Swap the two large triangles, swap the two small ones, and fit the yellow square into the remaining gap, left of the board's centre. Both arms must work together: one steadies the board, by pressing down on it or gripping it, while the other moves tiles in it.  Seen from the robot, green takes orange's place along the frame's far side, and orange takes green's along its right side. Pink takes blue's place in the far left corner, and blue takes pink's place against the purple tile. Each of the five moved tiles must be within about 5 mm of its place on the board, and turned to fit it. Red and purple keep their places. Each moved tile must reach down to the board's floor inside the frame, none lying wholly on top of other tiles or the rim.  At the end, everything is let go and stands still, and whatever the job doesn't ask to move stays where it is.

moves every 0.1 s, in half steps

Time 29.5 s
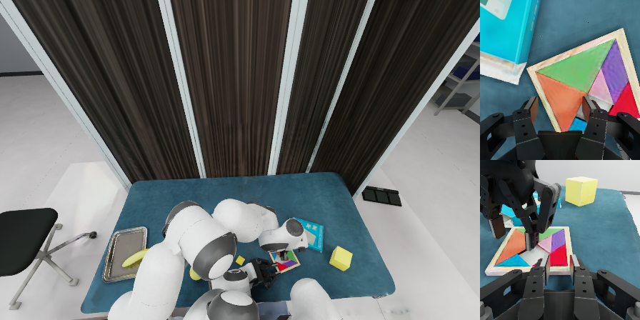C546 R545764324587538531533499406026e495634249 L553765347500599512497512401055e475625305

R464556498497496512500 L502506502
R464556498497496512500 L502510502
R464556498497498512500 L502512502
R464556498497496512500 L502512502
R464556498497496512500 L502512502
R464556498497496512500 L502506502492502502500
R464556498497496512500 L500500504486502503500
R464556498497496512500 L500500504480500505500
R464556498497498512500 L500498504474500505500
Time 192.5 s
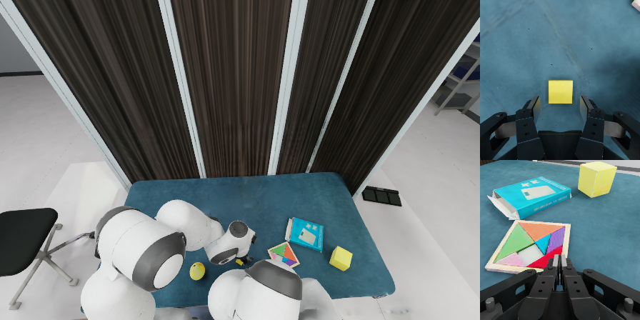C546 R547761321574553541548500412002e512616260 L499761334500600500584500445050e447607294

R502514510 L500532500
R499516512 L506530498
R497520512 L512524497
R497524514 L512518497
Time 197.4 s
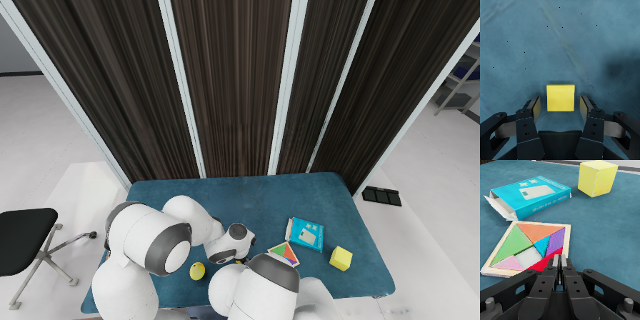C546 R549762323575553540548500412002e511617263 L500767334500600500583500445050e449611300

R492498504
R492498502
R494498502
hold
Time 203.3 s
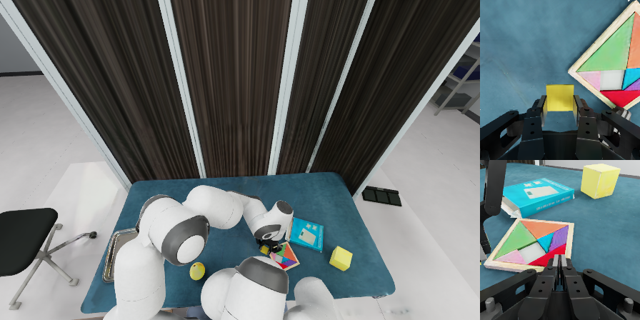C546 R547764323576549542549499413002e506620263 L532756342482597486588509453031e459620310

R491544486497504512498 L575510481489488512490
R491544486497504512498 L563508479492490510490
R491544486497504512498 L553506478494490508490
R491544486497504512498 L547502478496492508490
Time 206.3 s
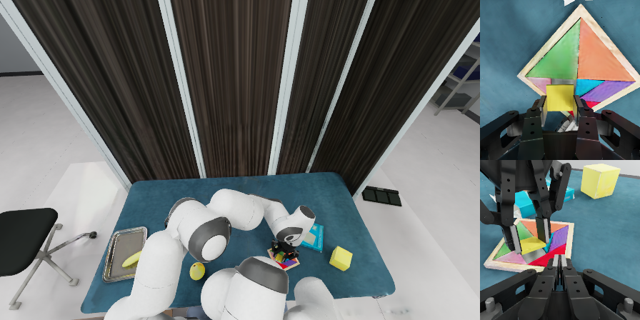C546 R547764323576549542549499413002e506620263 L548761335475595479590515459031e472631315

R491544486497504512498 L496500498
R491544486497504512498 L496500496
R491544486497504512498 L496500496
R491544486497504512498 L496500496
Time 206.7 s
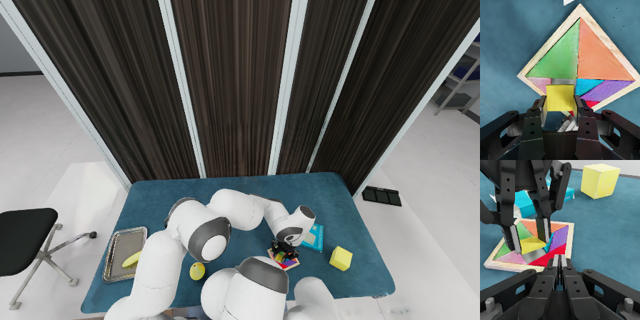C546 R547764323576549542549499413002e506620263 L548761335475595479590514459031e472631315

R491544486497504512498 L496500498
R491544486497504512498
R491544486497504512498
R491544486497504512498
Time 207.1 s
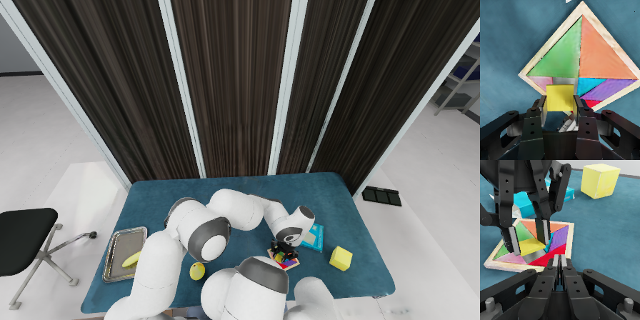C546 R547764323576549542549499413002e506620263 L547761335475595479590515458031e471631315

R491544486497504512498
R491544486497504512498
R491544486497504512498
R491544486497504512498
R491544486497504512498
R491544486497504512498
R491544486497504512498 L502506500
R491544486497504512498 L502512498498500498490
R491544486497504512498 L502518500
R491544486497504512498 L502522500
R491544486497504512498 L504522500
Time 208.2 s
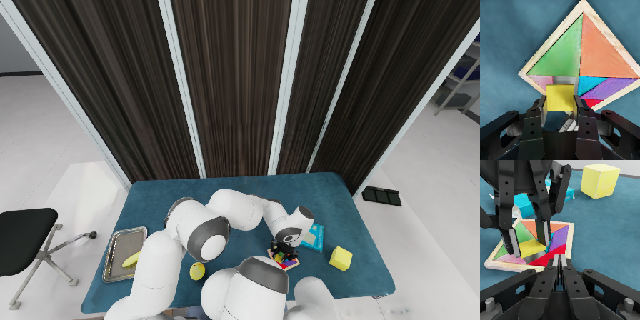C546 R547764323576549542549499413002e506620263 L547761334475595479590514458031e471631315

R491544486497504512498 L506520502
R491544486497504512498 L508518502
R491544486497504512498 L508516504
R491544486497504512498 L508516504
R491544486497504512498 L508516504
R491544486497504512498 L508516504
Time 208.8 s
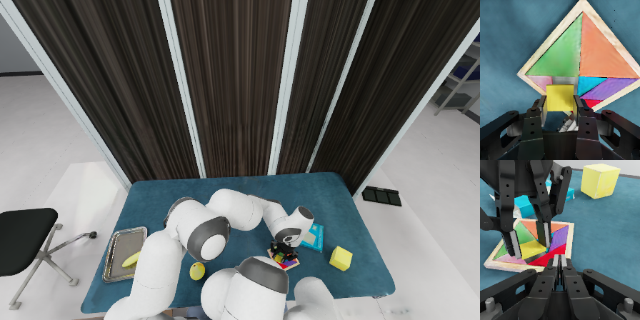C546 R547764323576549542549499413002e506620263 L547762334476595479590514458031e471631315

R491544486497504512498 L506514504
R491544486497504512498 L504512504
R491544486497504512498 L506506504
R491544486497504512498 L506502506
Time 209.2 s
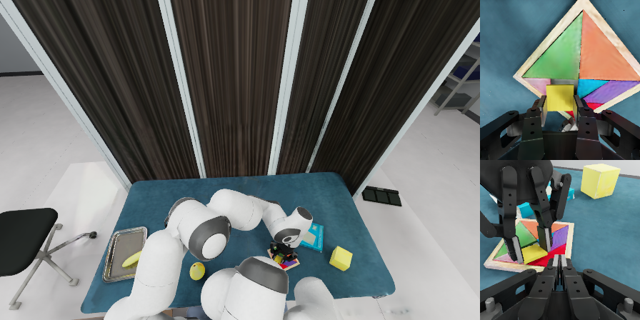C546 R547764323576549542549499413002e506620263 L547764334476595478590513458031e471632316

R491544486497504512498 L506498506
R491544486497504512498 L504498504
R491544486497504512498
R491544486497504512498
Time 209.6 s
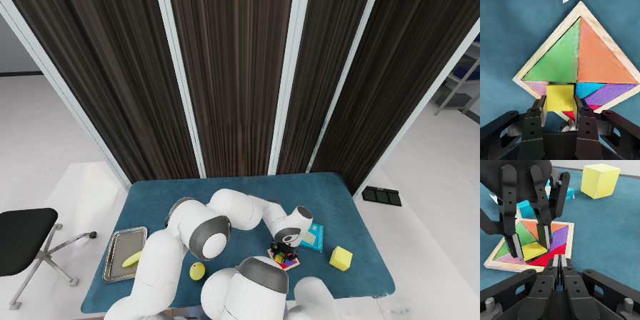C546 R547764323576549542549499413002e506620263 L548764335477595478590512459031e471632316

R491544486497504512498
R491544486497504512498
R491544486497504512498 L500500500
R491544486497504512498 L502500500
R491544486497504512498 L504502502
R491544486497504512498 L506502504
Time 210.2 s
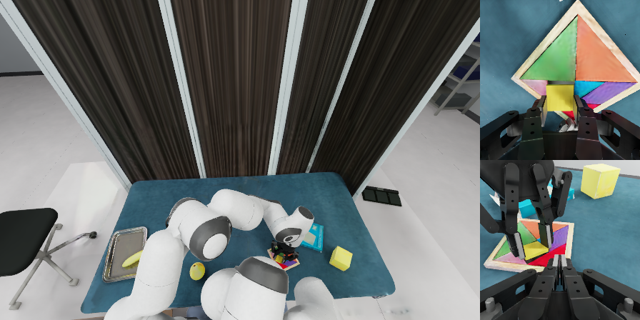C546 R547764323576549542549499413002e506620263 L548763334476595478590513458031e472633316

R491544486497504512498 L506504504
R491544486497504512498 L506504504
R491544486497504512498 L506504504
R491544486497504512498 L506504504
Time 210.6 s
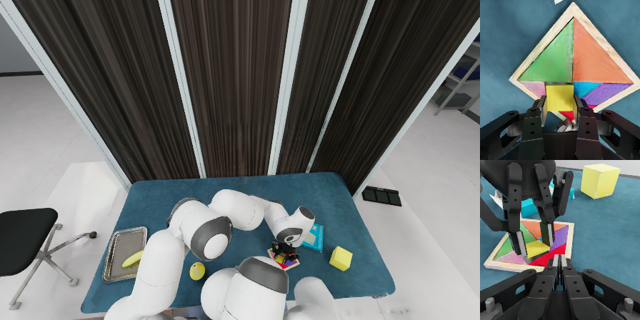C546 R547764323576549542549499413002e506620263 L549763334476595478590513458031e472633316

R491544486497504512498 L504502506
R491544486497504512498 L504502508
R491544486497504512498 L504502508
R491544486497504512498 L506502510
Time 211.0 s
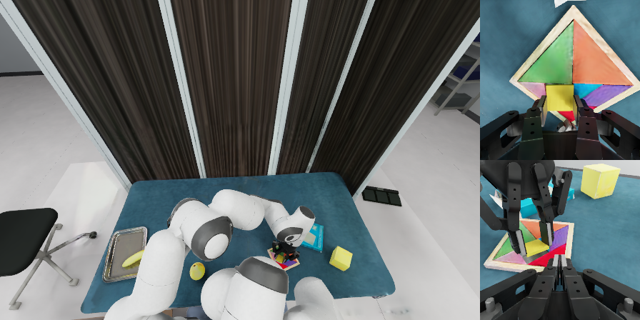C546 R547764323576549542549499413002e506620263 L549763335476595478590513458031e473634316

R491544486497504512498 L504502510
R491544486497504512498 L504502510
R491544486497504512498 L504502508
R491544486497504512498 L504502506
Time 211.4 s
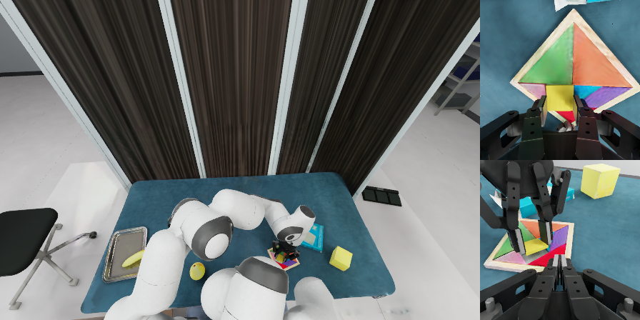C546 R547764323576549542549499413002e506620263 L550763335476594478590513458031e473634316

R491544486497504512498 L504502506
R491544486497504512498 L504502506
R491544486497504512498 L504502506
R491544486497504512498 L502502506
R491544486497504512498 L504502506
R491544486497504512498 L504502506
R491544486497504512498 L504502506
R491544486497504512498 L504502506
R491544486497504512498 L502502504502498500515
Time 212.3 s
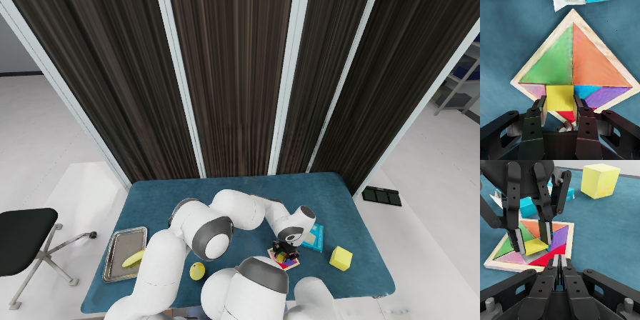C546 R547764323576549542549499413002e506620263 L550763336476594478590513458031e473634316

R491544486497504512498 L500502502502498500515
R491544486497504512498 L500502502502498500515
R491544486497504512498 L500500500500498500507
R493532488498504508498 L498482494
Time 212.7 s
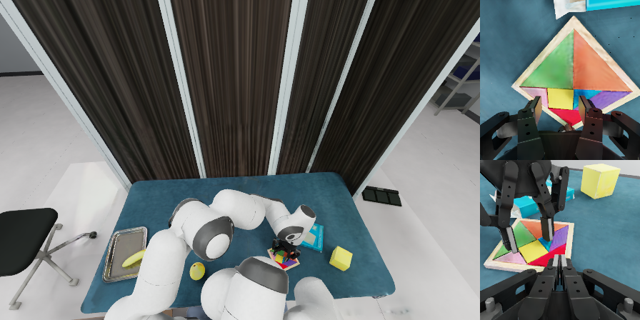C546 R547764323576549542549499413002e506620263 L550763337476595479590514458046e473634317

R494520492498502506498 L498464492
R496506494500500502498 L492448490
R498494498 L487434487
R498482498 L473412483
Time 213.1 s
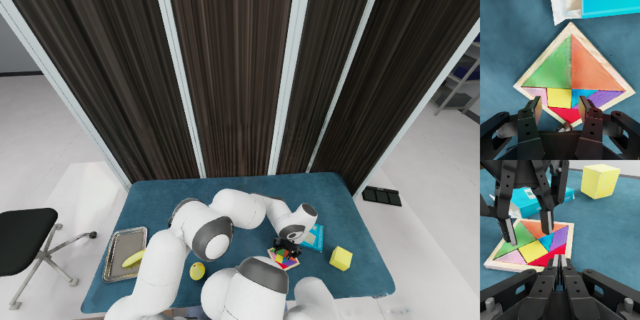C546 R547763323576549542549499413002e507620262 L551760338476595480590514458046e473633316

R498470498 L457394480
R496474496 L457410478
R487462487 L447416476
R479450479 L439424469
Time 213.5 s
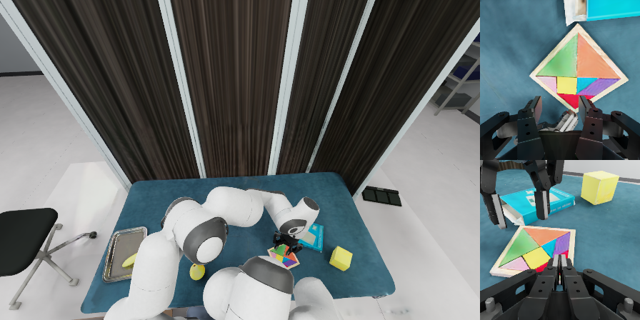C546 R547760324577547543549500413002e510617262 L550749340476595481590515458046e469628313

R463436468 L441438465494498500500
R454432460494498506498 L447448466494498500500
R450436456494500508498 L451458466494498500500
R466456460494500508498 L460470464494498502500
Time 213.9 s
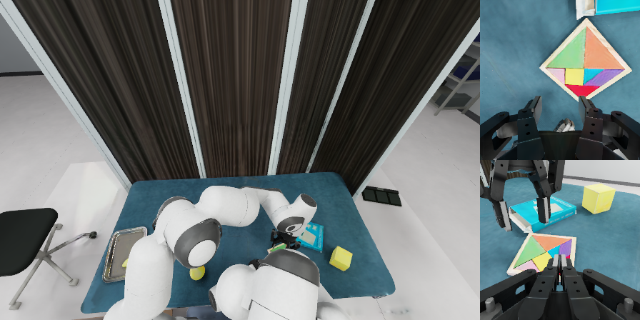C546 R541750322577546545551500414002e521610263 L546744339476595482590514458046e466623310

R472466463494502508498 L466478464494498502500
R477474467494504506498 L469482467492498502500
R479478467494504504498 L471482467492498500500
R479480471496504504498 L471482469492498500500
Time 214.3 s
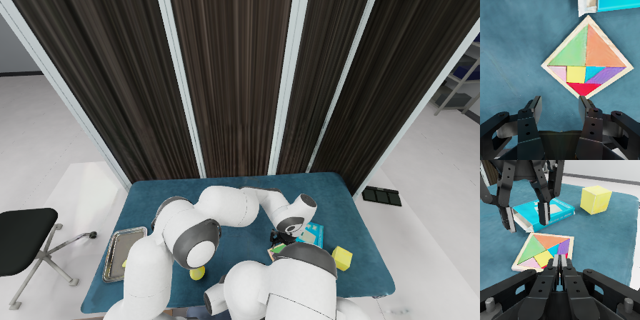C546 R537746319576547544551499414002e528606265 L546744339476595481590514458046e466622309

R477482475496504504498 L471482469494498500500
R479484479496504504498 L471484475
R481486479496504504498 L477488481
R481484479496502504498 L485494487
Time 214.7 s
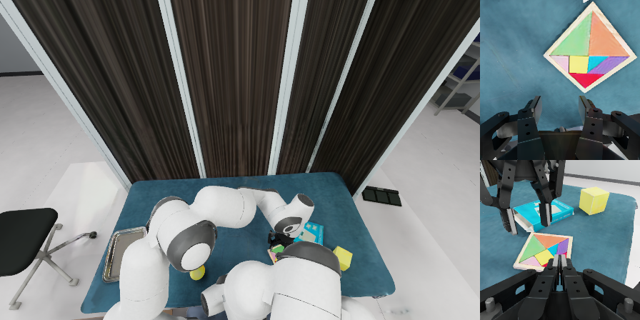C546 R535744318577547544550499414002e530606265 L542741336476595479590513458046e464620307

R481484477 L494498494
R479484477 L502504498
R483488479498504506498 L508506502
R487492481498504504498 L510506502
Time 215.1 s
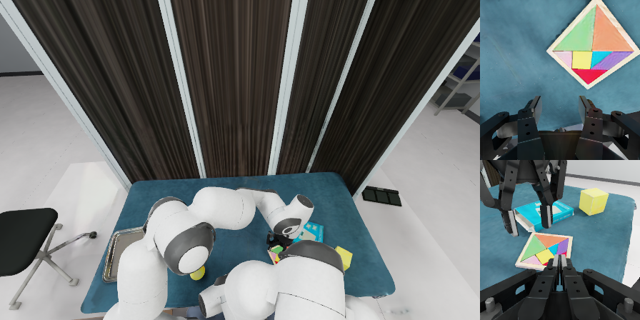C546 R534743317576547544550499414002e531605265 L541741335475595479590514458046e463618306

R491494484498504504498 L510506504
R493494486 L508506502
R493496486 L506506502
R493496486 L506506502
